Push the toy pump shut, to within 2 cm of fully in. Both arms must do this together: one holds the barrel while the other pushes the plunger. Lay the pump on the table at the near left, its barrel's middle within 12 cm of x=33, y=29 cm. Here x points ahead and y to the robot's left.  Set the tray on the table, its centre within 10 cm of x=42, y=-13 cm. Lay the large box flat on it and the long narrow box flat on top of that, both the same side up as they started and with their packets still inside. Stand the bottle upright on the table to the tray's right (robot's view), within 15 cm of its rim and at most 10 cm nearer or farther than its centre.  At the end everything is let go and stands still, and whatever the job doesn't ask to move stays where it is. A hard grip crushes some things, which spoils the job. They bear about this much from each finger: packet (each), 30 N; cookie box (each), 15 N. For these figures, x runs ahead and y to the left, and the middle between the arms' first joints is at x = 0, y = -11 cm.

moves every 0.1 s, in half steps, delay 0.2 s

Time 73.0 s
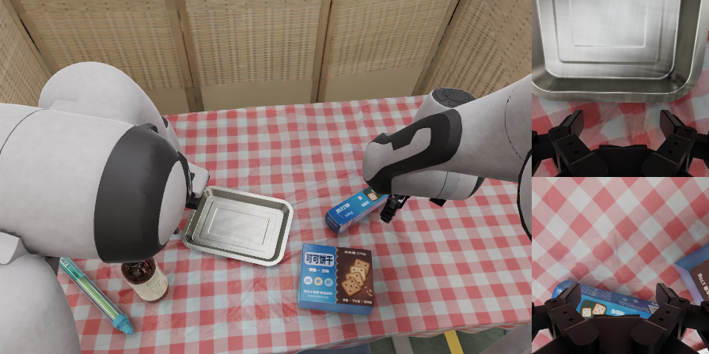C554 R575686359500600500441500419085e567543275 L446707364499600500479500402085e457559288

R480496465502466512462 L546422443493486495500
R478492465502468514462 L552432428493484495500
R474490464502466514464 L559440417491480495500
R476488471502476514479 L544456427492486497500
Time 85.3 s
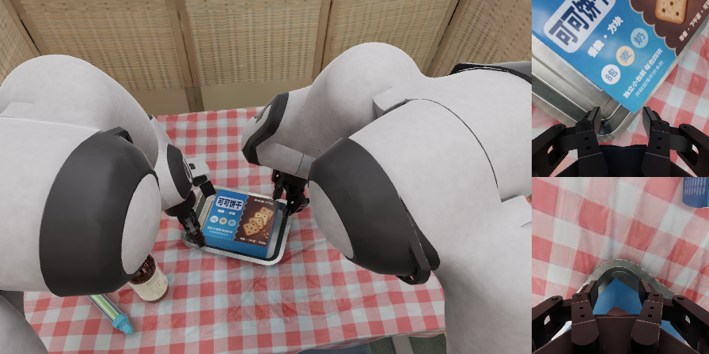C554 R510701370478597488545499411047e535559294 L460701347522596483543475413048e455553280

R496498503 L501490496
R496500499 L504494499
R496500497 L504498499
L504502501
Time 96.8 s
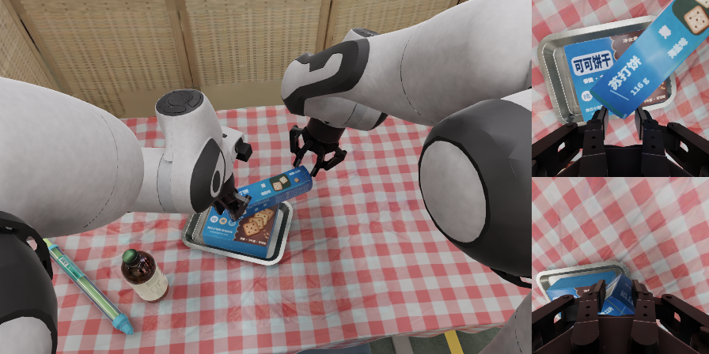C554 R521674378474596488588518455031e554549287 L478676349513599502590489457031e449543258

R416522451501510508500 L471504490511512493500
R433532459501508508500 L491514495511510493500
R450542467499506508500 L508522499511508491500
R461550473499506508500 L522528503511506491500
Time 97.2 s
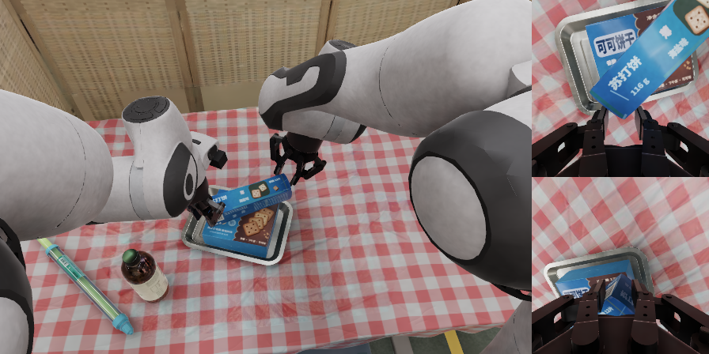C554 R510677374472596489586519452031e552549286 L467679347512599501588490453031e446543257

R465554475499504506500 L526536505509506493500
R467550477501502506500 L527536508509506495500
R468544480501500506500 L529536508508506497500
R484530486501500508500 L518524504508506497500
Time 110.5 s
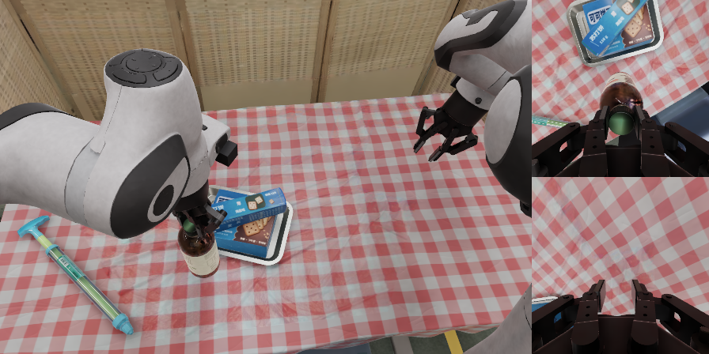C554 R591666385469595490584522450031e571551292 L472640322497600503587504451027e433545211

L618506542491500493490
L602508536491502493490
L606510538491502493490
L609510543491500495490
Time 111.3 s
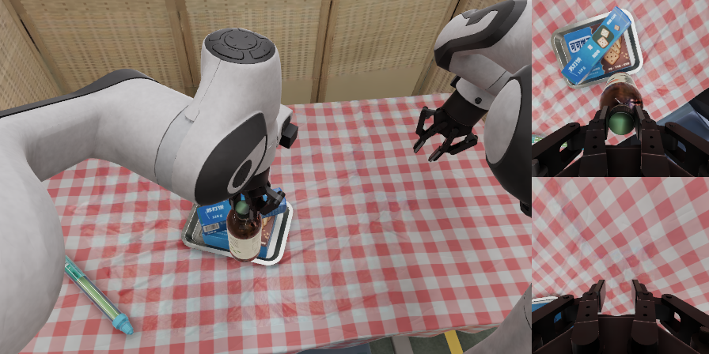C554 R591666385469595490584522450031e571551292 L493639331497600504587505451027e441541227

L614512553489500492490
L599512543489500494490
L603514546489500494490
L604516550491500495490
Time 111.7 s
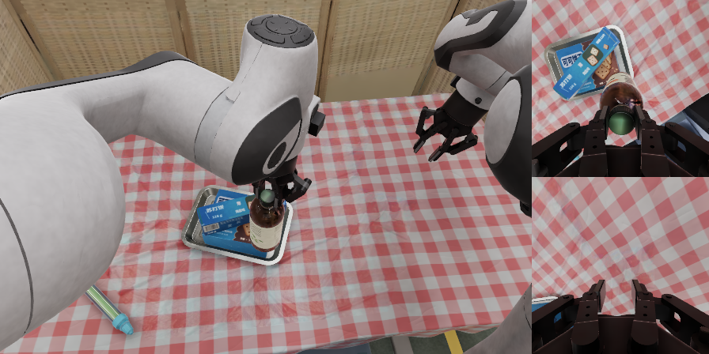C554 R591666385469595490584522450031e571551292 L503639337498600504587504451027e446540236

L610516555490500497490
L593516545490502497490
L592522548490502499490
L592526552490502501490
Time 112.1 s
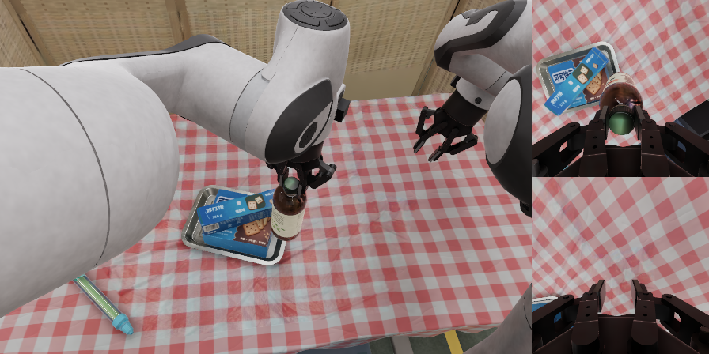C554 R591666385469595490584522450031e571551292 L514639344500600504587502451027e450541245

L597530559490500501490
L583528547490500503490
L581544545490502503490
L579560543492502503490
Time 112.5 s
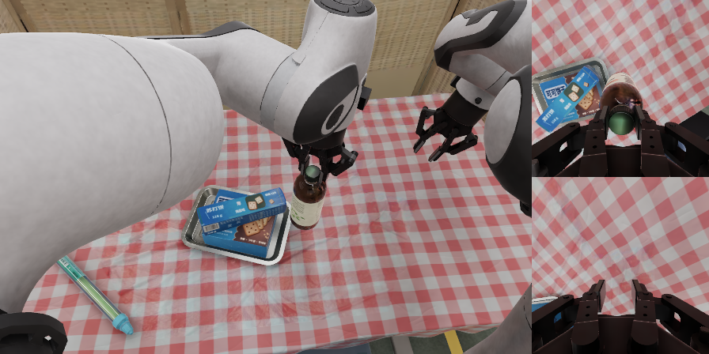C554 R591666385469595490584522450031e571551292 L524639351501600503587501452027e455543255

L577570542492502503490
L570584535492502503490
L561588528494502501490
L550580521
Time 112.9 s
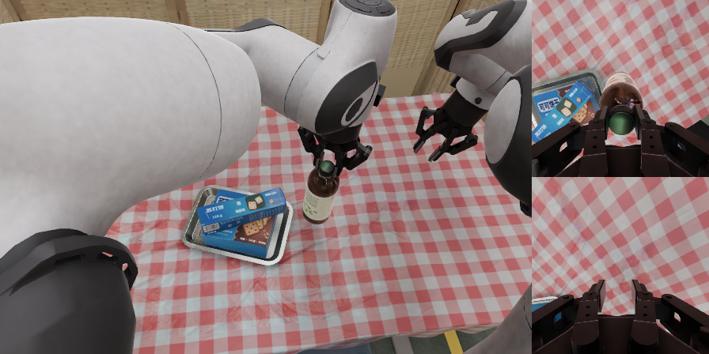C554 R591666385469595490584522450031e571551292 L531645357500600502587501451027e460546264

L541572511
L533562506
L530550504
L528546502
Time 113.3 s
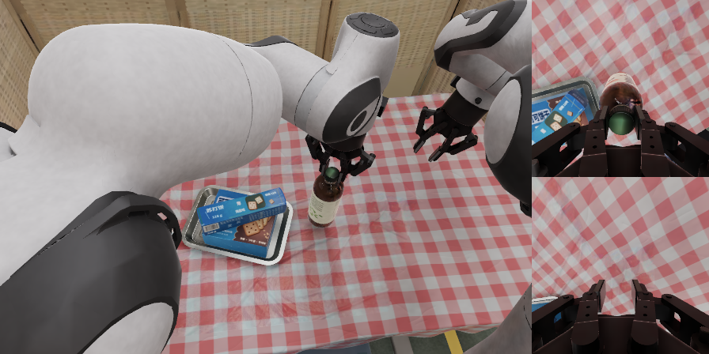C554 R591666385469595490584522450031e571551292 L534654360500600501587501451027e463550271

L528544500
L526546499
L527544497
L525546497
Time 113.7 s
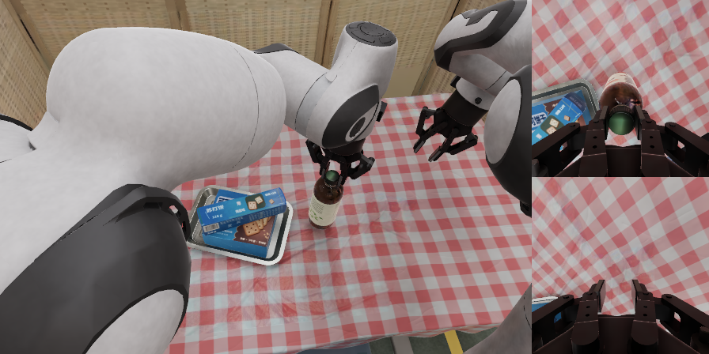C554 R591666385469595490584522450031e571551292 L535657360500600501587500451027e464551272

L523546497
L523546497
L521542495
L521536495
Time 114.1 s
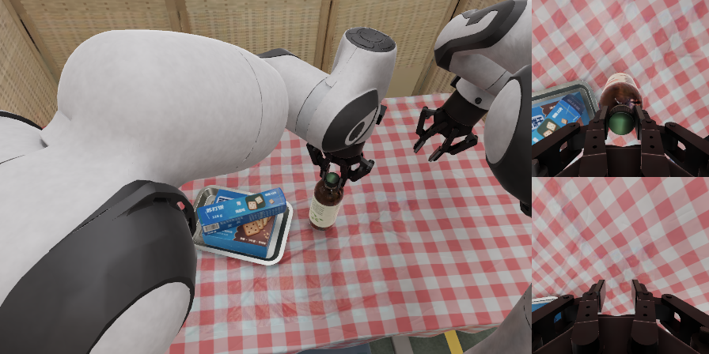C554 R591666385469595490584522450031e571551292 L535659361500600501587500451027e465552274

L521532495
L521530495
L519528494496500501540
L519530494496500501540
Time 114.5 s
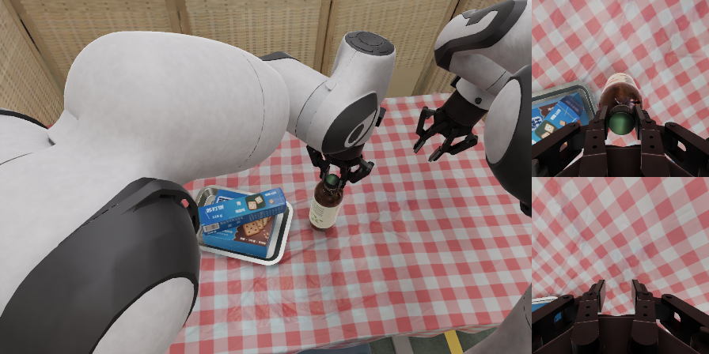C554 R591666385469595490584522450031e571551292 L536661361500600501587500451027e465552274

L519526496496500501540
L514522500498500502539
L508520501498500502527
L500518502498500502516
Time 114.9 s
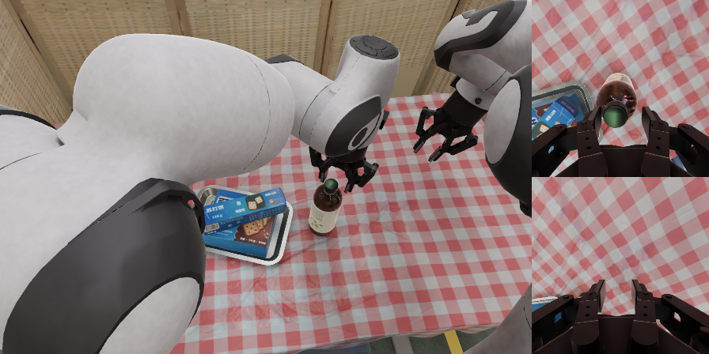C554 R591666385469595490584522450031e571551293 L538662360500600500587500451052e466553275

L496512503
L496504503
hold
L498494498
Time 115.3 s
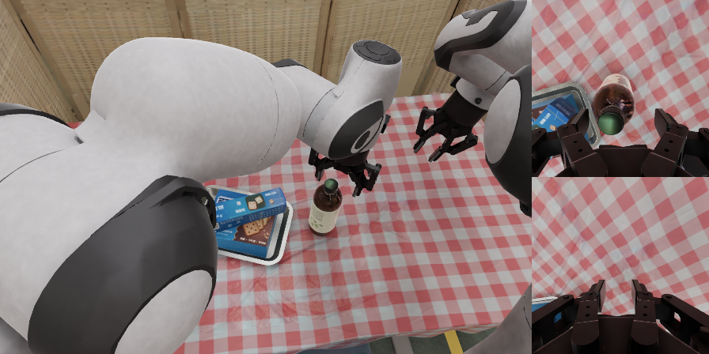C554 R591666385469595490584522450031e571551293 L538665360499600499587500451073e467554276

L499494496
L499496496
L499496496
L499496496
L499496494
L499496494
L499496496
L497496496
L497498496
L497498496
L497500496
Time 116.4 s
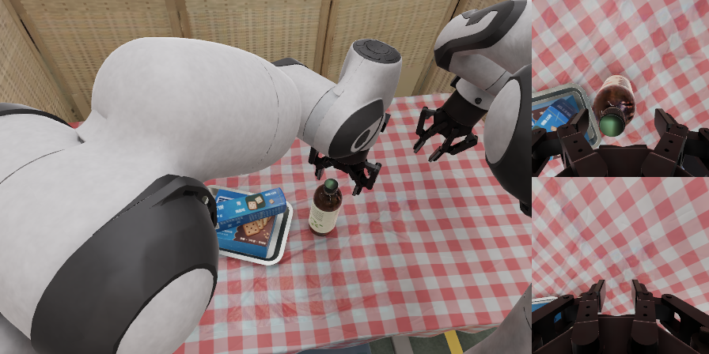C554 R591666385469595490584522450031e571551293 L539664361500600500587500451073e468554277

L497502496
L495502495
L495502495
L497502496
L496500497
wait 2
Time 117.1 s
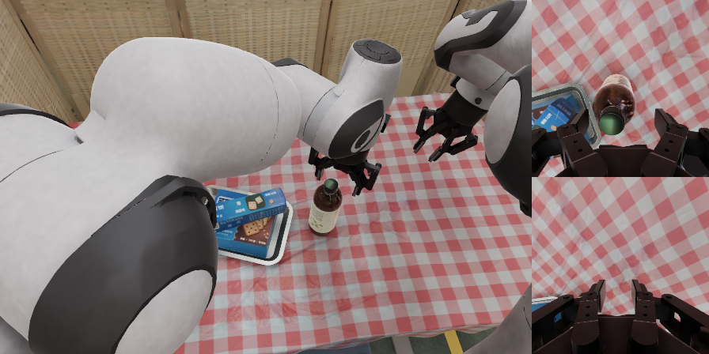C554 R591666385469595490584522450031e571551293 L538664360499600500587500451073e467554276

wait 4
L500488502
L500476502
L500446500
L502422502
L506402503
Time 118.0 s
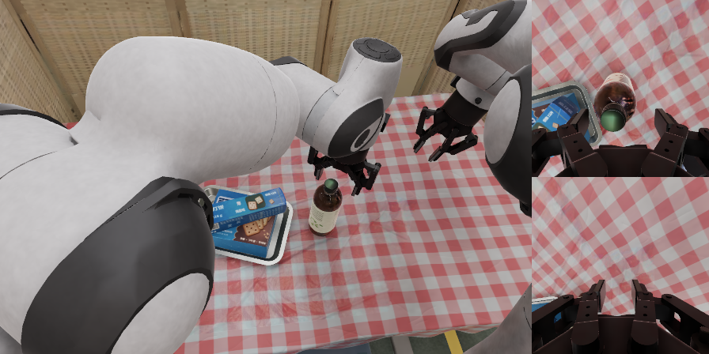C554 R591666385469595490584522450031e571551293 L538663360499600500587501451073e467553275

L509394505
L511410506
L513432506497500496500
L516464504495500493512
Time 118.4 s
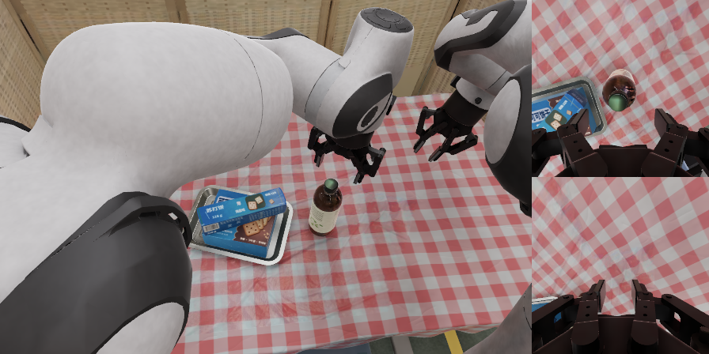C554 R591666385469595490584522450031e571551293 L536650359497600501587503451073e465550271

L516488504495500493512
L518500504495498493511
L518502502495498493500
L520502503495498493500
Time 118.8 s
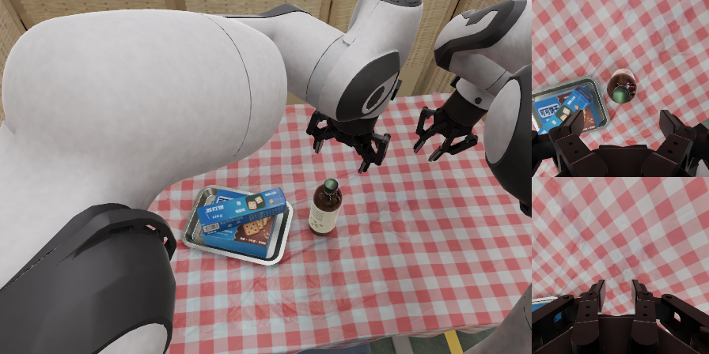C554 R591666385469595490584522450031e571551293 L536643360497600502587503450084e463549268

L520502503495498493500
L518502504495500495500
L513502508
L511504508
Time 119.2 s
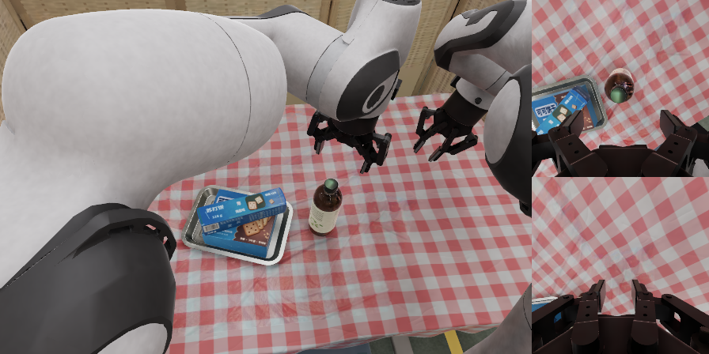C554 R591666385469595490584522450031e571551293 L537643359499600501587501451085e463549269

L507504507
L503504504
hold
hold
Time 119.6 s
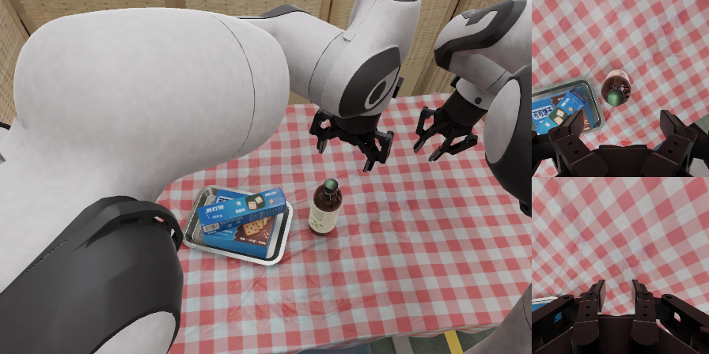C554 R591666385469595490584522450031e571551293 L538643360500600499587500451085e464550270

L498496498
L498496498
L498498498
L496498497
L496498497
L496498497
L496498497
L496498497
L496498497
L496498497
L498498498
R500500500500500500540 L498498498
R500498500500500500540 L498500498
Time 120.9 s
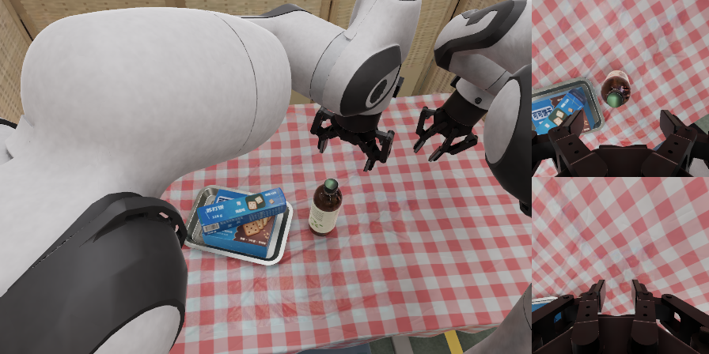C554 R591666385469595490584522450031e571551293 L538643360500600499587499451085e464550271

R500500500500500500540 L498500498
R500500500500500500540
R500500500500500500529 L498502498
R500500500500500500517 L498502498
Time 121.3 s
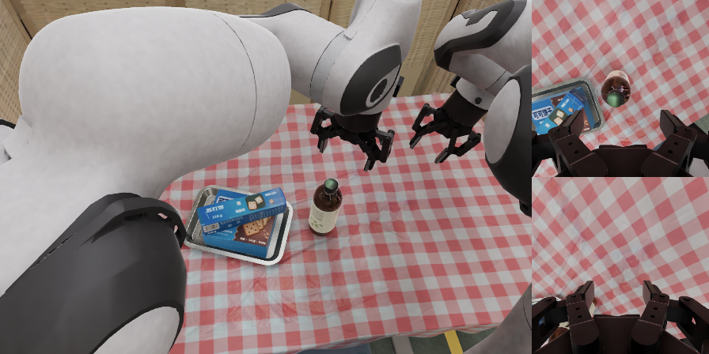C554 R591666385469595490584522450062e571551293 L538643360500600499587500451085e464550271

R500500500500500500505 L498502498
hold
hold
hold
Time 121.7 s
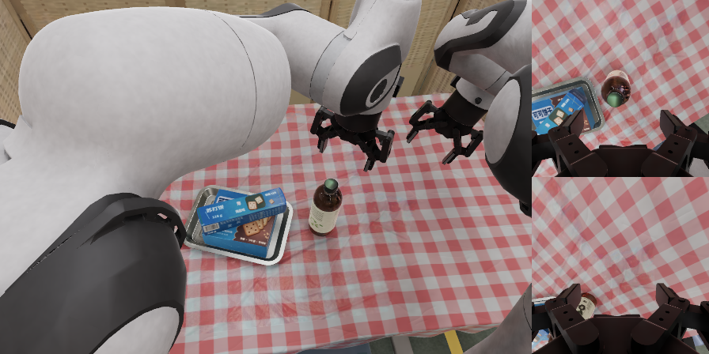C554 R591666385469595490584522450085e571551293 L538643360500600499587500451085e464550271

hold
hold
hold
hold
hold
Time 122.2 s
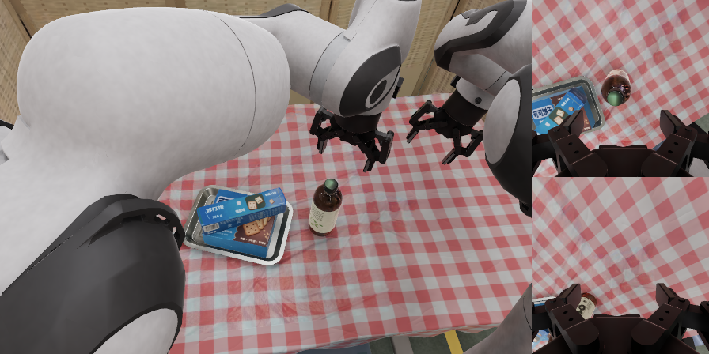C554 R591666385469595490584522450085e571551293 L538643360500600499587500451085e464550270

hold
hold
hold
hold
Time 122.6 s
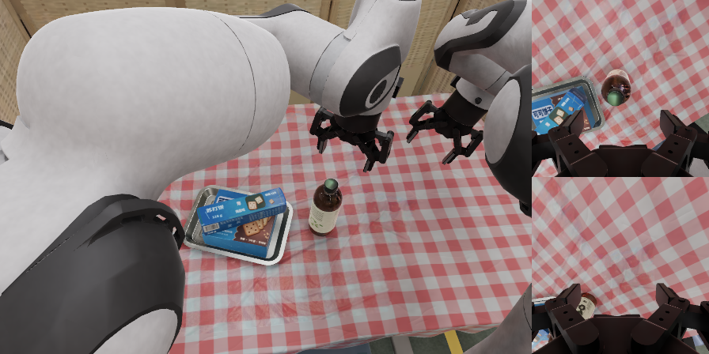C554 R591666385469595490584522450085e571551293 L538643360500600499587500451085e464550270

hold
hold
hold
hold
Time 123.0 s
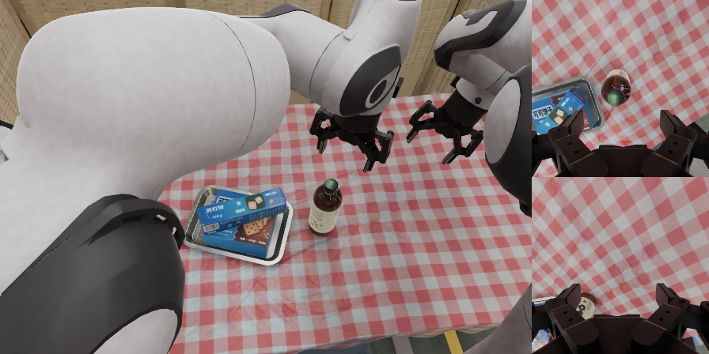C554 R591666385469595490584522450085e571551293 L538643360500600499587500451085e464550270

done
